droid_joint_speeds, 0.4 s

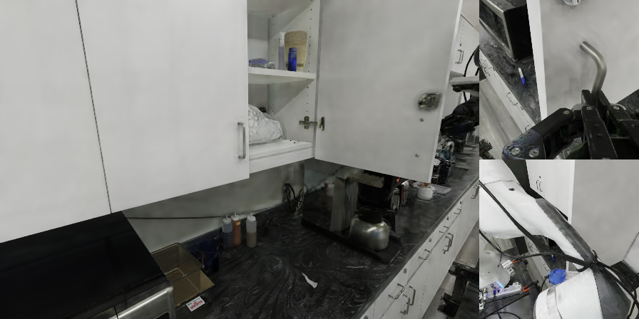R joints -34 18 -37 -117 56 83 32, 348 -340 581, 55 68 -48, 79 -62 2, 9. Camera 147 513 685, 77 -59 -23, -61 -79 -2

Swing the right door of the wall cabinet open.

[-0.11, 0.24, 0.02, 0.33, 0.04, -0.19, -0.03, 1.00]
